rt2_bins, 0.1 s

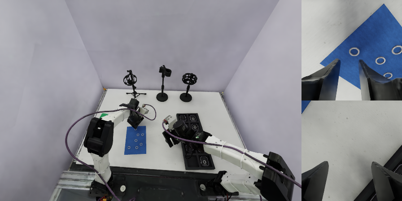R 249 -61 119, 54 44 -72, 63 -78 0, 64. L 376 181 38, 21 -17 -96, -69 -72 -2, 27. Camera -77 43 832, 66 2 -75, 0 -100 -3

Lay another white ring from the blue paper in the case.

0 128 128 128 128 128 128 69 127 128 127 129 129 128 178
